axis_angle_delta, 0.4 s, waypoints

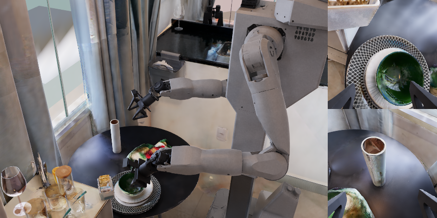R 621 143 227, 59 56 -58, 69 -73 0, 89. L 401 544 195, 65 4 -76, 37 -89 28, 67. Base. Camera -196 1527 1349, 34 -75 -56, -91 -41 0

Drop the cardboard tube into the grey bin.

right position: 0.0 2.4 0.6; rotation: 0.46 -0.11 0.88 2.3; gripper: 9.0
left position: -0.3 0.5 0.1; rotation: 0.67 0.56 -0.48 1.3; gripper: 6.9
base: 0.0 0.0 0.1
